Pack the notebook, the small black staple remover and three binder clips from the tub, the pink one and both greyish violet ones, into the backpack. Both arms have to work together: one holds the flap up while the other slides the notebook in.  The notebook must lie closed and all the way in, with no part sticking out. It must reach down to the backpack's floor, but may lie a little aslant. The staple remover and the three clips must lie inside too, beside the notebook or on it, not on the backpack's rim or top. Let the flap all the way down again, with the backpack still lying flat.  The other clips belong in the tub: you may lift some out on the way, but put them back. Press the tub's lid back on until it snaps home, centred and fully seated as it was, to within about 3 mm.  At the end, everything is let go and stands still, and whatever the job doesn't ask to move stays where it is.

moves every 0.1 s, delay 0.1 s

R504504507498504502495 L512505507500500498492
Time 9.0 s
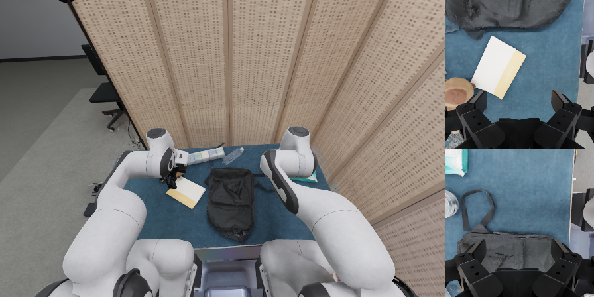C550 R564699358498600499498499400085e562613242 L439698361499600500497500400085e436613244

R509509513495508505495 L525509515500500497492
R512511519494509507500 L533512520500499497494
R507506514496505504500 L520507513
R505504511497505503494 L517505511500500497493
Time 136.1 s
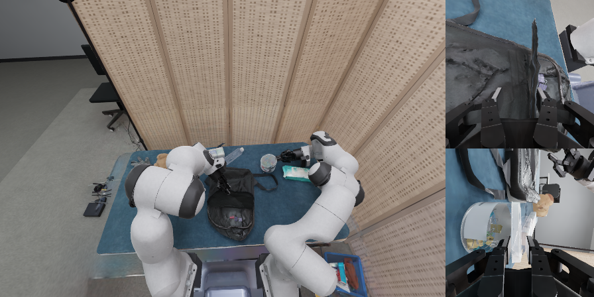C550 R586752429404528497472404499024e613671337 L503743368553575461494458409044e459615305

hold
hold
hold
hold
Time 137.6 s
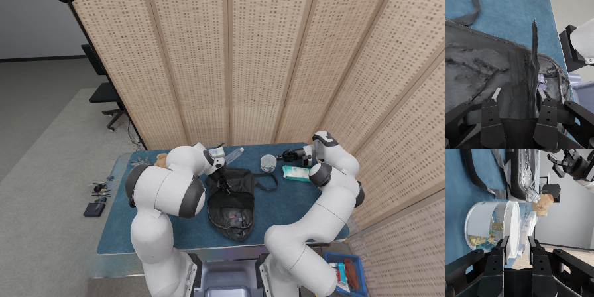C550 R591751429405530498470405499024e612669336 L503743368553575461494458409044e459615305

R490493500499500484492
R485495499500500483492
R484502497500500484487
R486505497500500488493
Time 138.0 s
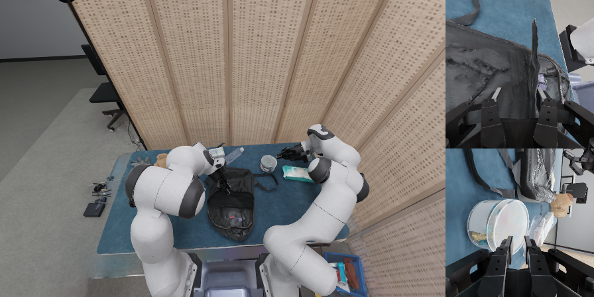C550 R586748430414551497449414499013e607656335 L503743368553575461494458409044e459615305

R489506498500501491495
R492506498500501493492
R494504498500500495491
R495504498500500496495
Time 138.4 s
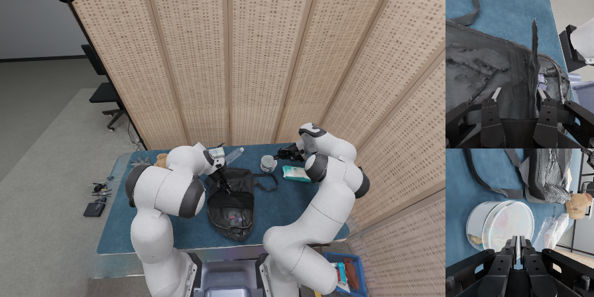C550 R582750429420560497440420498001e602649334 L503743368553575461494458409044e459615305

R496505499500500496500
R495505498500500496500
R494503499500500496500
R497502499
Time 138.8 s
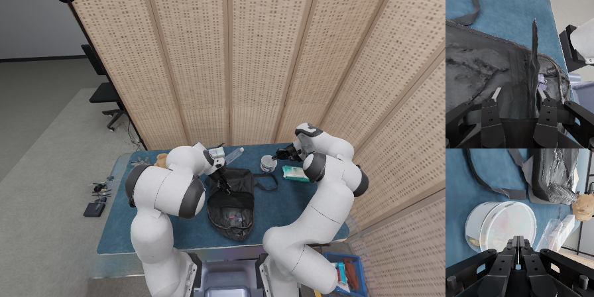C550 R579752429423564497436423498001e600647334 L503743368553575461494458409044e459615305

hold
R503500499
R502500499
hold
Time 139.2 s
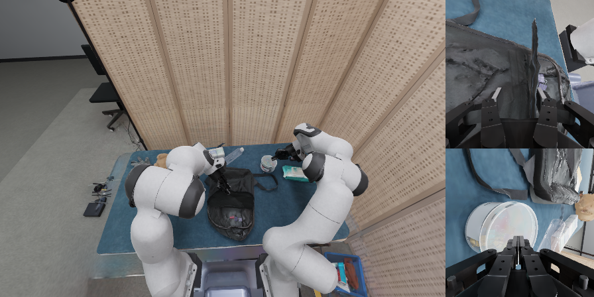C550 R580752429423564497436423498001e599646334 L503743368553575461494458409044e459615305

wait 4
R512501500
R525503499
R532505499
R530507500
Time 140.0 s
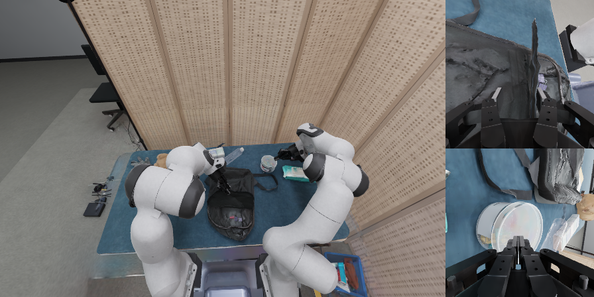C550 R588753429423564498436423498001e601648335 L503743368553575461494458409044e459615305

R517514502
R508519502
R500518500
R498512501
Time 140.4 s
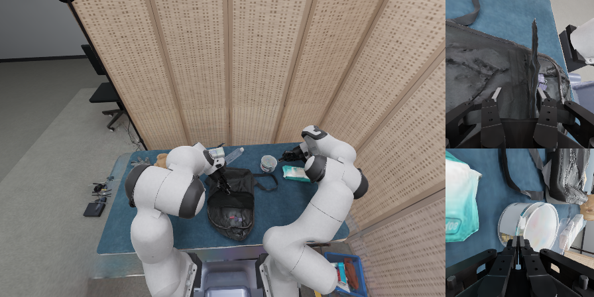C550 R593760429423564497436423498001e604654336 L503743368553575461494458409044e459615305

R496503501
R495501500
R495501499
R495500500
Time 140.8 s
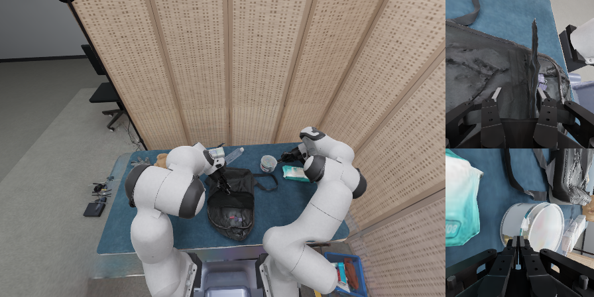C550 R591760429423564497436423498001e603654337 L503743368553575461494458409044e459615305

R496500501
hold
R502492500
R503484500
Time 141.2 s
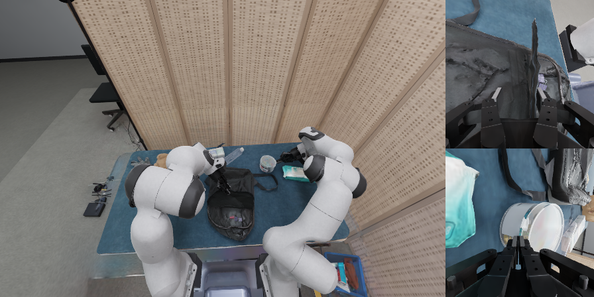C550 R590760429423564497436423498001e603652336 L503743368553575461494458409044e459615305

R494477500
R484478500
R476490500
R478499501
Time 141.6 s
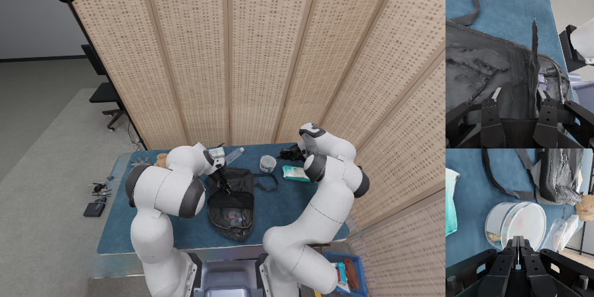C550 R585751429423564497436423498001e601648334 L503743368553575461494458409044e459615305

R481503500
R490501500
R493499500
R492500501
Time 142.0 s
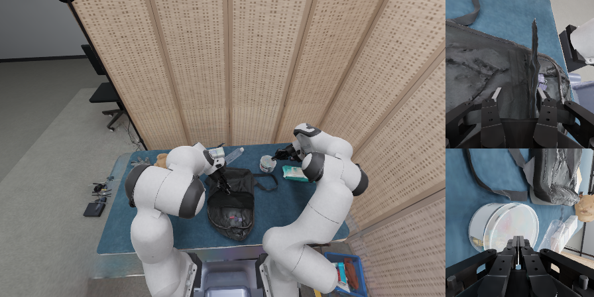C550 R579752428423564497436423498001e598645334 L503743368553575461494458409044e459615305

R490501501
R491501501
R493500501
R493500500
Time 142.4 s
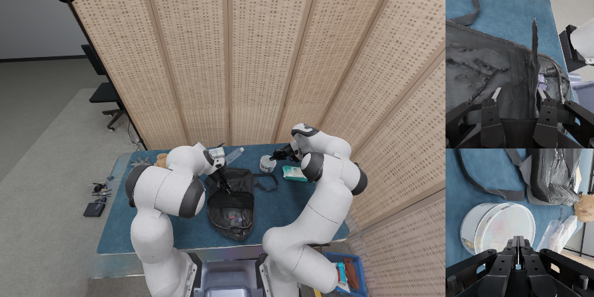C550 R576752428423564497436423498001e597644334 L503743368553575461494458409044e459615305

R492500501
R494500501
R498500501
hold
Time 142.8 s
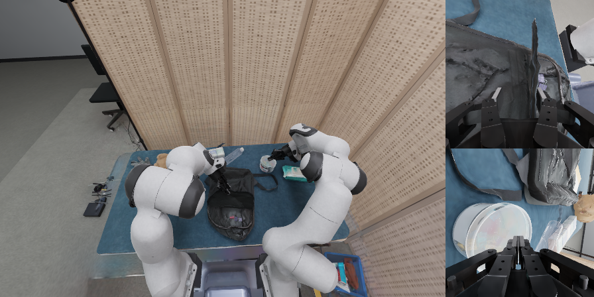C550 R573752428423564497436423498001e597644334 L503743368553575461494458409044e459615305

hold
hold
hold
R497498498
R494496496
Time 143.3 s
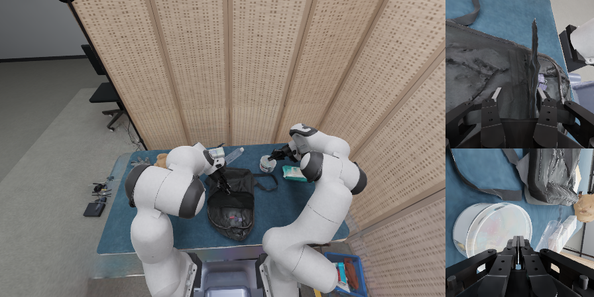C550 R573752428423564497436423498001e596643334 L503743368553575461494458409044e459615305

R492496495
R492498496
R492500496
R492500496
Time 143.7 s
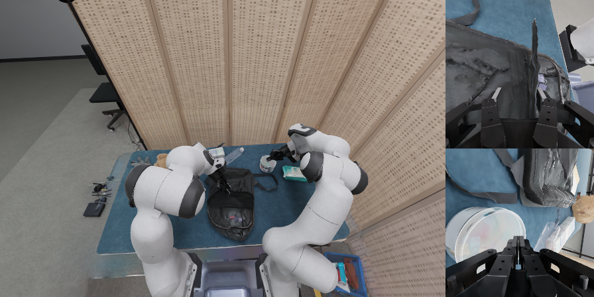C550 R570751426423564497436423498001e595641333 L503743368553575461494458409044e459615305

R493501497
R495502498
R497504499
R499503500
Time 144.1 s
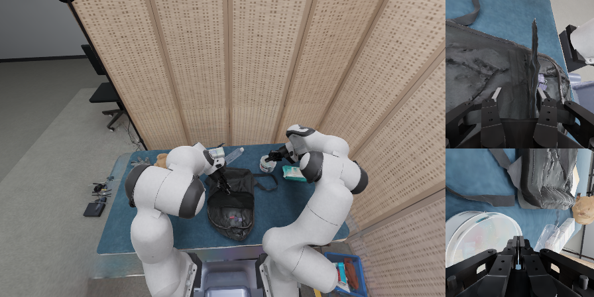C550 R568752425423564497436423498001e595640332 L503743368553575461494458409044e459615305

R500504500
R500504500
R500505500
R500504501
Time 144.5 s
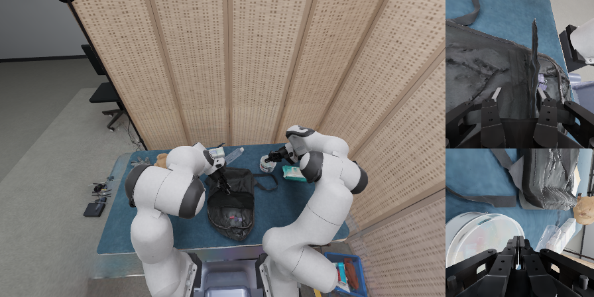C550 R568753425423564497436423498001e595641333 L503743368553575461494458409044e459615305

R500504501
R500504501
R500504501
R501504501
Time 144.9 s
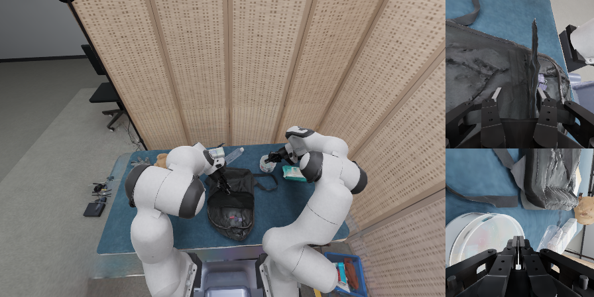C550 R568754425423564498436423498001e595641333 L503743368553575461494458409044e459615305

R501504501
R500504501
R500505501
R500506501
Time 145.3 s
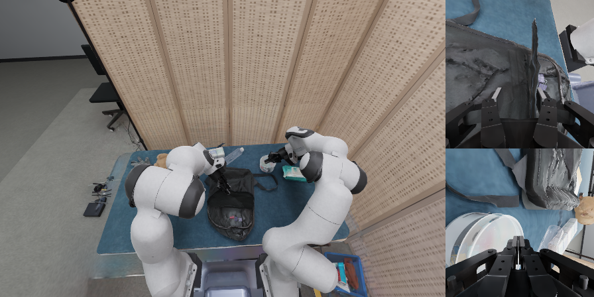C550 R568755425423564498436423498001e595642333 L503743368553575461494458409044e459615305

R500507501
R500509501
R501510500
R501511500
R500513500
R500514500
R500515501
R500516501
R500500500500500500499
